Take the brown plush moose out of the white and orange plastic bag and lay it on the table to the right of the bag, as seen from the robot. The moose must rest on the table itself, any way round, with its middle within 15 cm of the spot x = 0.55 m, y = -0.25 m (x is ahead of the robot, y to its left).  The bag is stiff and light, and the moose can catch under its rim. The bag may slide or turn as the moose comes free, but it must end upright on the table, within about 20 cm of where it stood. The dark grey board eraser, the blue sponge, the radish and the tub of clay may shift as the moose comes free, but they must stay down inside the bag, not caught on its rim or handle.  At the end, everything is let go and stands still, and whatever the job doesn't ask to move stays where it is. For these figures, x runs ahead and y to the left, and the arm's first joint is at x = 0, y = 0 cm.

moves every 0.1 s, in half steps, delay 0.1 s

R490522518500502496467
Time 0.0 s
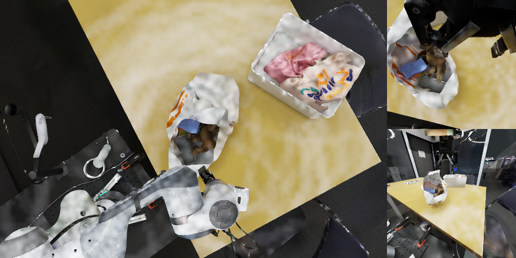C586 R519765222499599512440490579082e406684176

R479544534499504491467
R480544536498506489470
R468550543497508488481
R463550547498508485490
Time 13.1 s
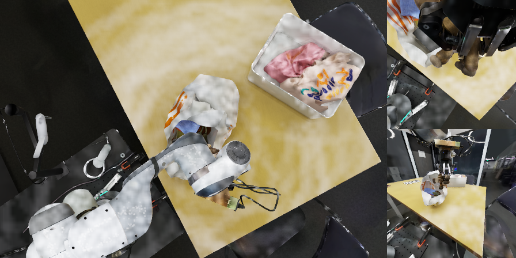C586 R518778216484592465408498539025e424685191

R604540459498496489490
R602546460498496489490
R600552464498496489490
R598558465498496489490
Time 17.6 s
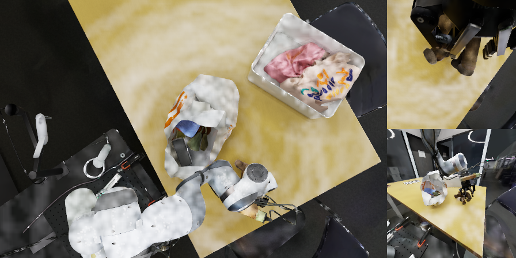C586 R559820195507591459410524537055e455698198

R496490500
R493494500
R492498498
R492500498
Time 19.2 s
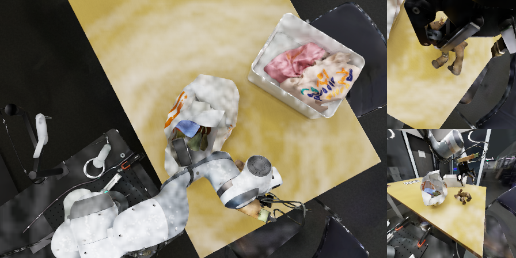C586 R556792201509590458411526537082e443691196

R508508509
R510504505
R508502502
R507500500
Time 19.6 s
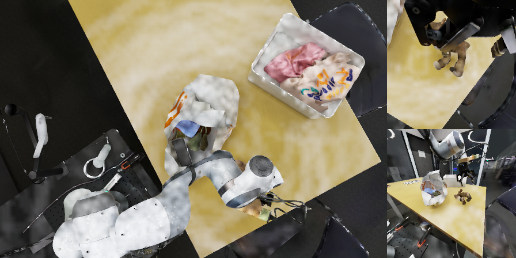C586 R557793202507591459410523537082e444691196

hold
hold
hold
hold
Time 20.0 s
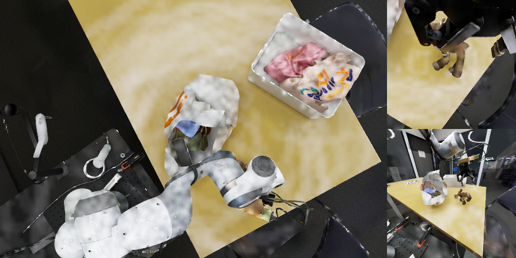C586 R558794202507591459410523537082e445692196

hold
hold
hold
hold
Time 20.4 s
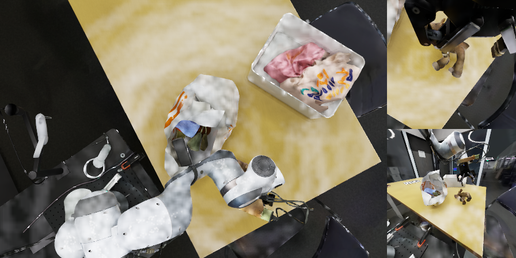C586 R558794202507591459410523537082e445692196

hold
hold
hold
hold
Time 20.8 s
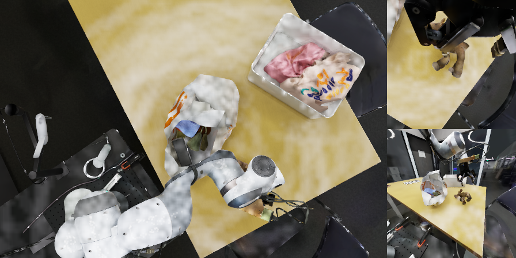C586 R558794202507591459410523537082e445692196

hold
hold
hold
hold
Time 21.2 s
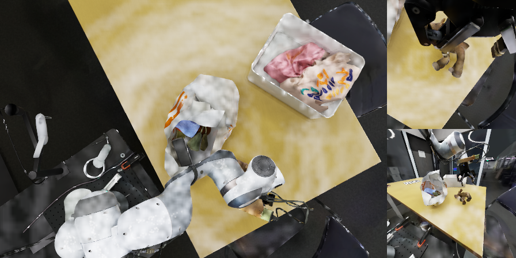C586 R558794202507591459410523537082e445692196

done
